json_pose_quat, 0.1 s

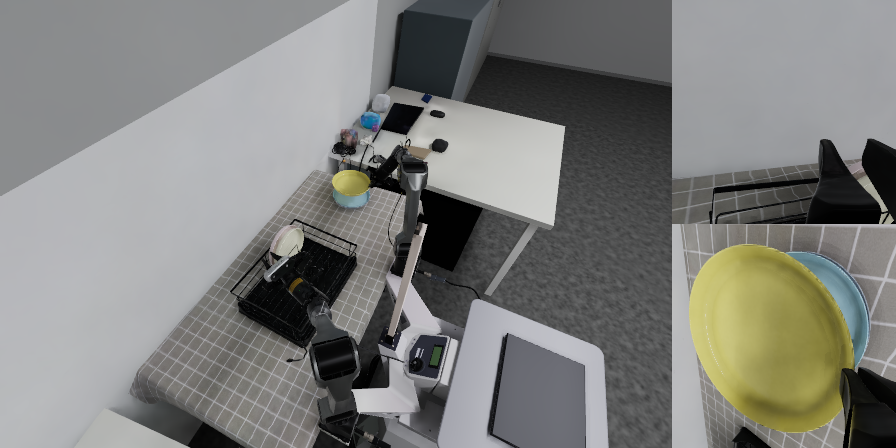R 276 -619 111, 49 12 -86, -84 -18 -50, 2. L 361 50 282, 94 -33 -5, -32 -93 18, 26. Camera -91 502 1101, 30 -61 -73, -89 -45 1
{"right": {"position": [0.276, -0.619, 0.111], "rotation": [0.206, -0.752, 0.605, -0.161], "gripper": 0.002}, "left": {"position": [0.361, 0.050, 0.282], "rotation": [0.178, 0.722, -0.056, 0.666], "gripper": 0.026}}

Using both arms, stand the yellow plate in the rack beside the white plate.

{"right": {"position": [0.276, -0.621, 0.119], "rotation": [0.206, -0.752, 0.603, -0.171], "gripper": 0.000}}
